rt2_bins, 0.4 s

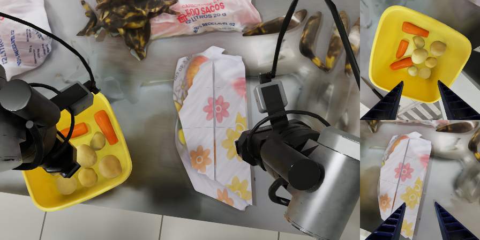R 377 -148 142, 44 18 -88, 37 -93 0, 55. L 289 209 153, 6 -4 -100, -58 -81 0, 65. Camera 207 -21 838, 24 3 -97, 13 -99 0

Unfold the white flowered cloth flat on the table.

0 135 203 110 117 155 127 169 129 119 126 132 137 127 101
